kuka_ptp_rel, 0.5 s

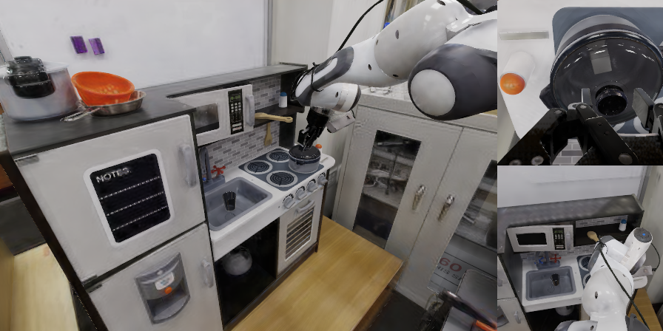R joints -6 53 -25 -73 37 135 -46, 758 -310 162, 31 0 -95, -1 100 0, 47. Camera 228 446 586, 66 -57 -49, -67 -74 -3

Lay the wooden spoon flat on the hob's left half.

PTP_REL {A1 0.61, A2 -17.48, A3 2.40, A4 -14.89, A5 1.93, A6 0.97, A7 -13.76}
GRIP(46.1)
